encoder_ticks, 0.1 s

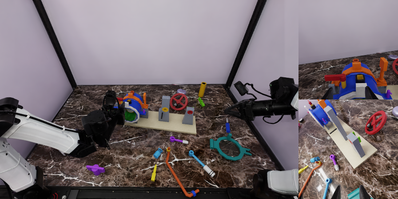R joints -13 69 55 -56 -56 -44, 269 -337 198, 43 73 -53, 69 -64 -34, 24. L joints -60 92 33 60 -51 5, 309 131 203, 99 -15 0, -15 -99 -5, 44. Camera -173 -25 634, 76 3 -65, 2 -100 -2
1897,2836,2671,1410,1416,1547,24,1368,3096,2426,2735,1470,2103,44

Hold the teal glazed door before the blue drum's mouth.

1878,2900,2713,1358,1504,1364,38,1455,2954,2441,2470,1613,2148,44
